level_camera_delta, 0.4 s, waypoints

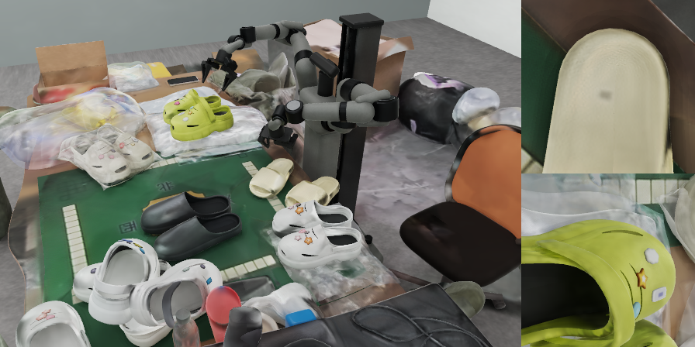R -186 758 1736, -35 81 -46, -81 -51 -29, 89. L 71 905 1492, 14 93 33, 92 0 -40, 89. Camera 1013, 0 56 83, 100 0 0

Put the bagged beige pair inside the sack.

R413542373495525531501 L500500500500500500500
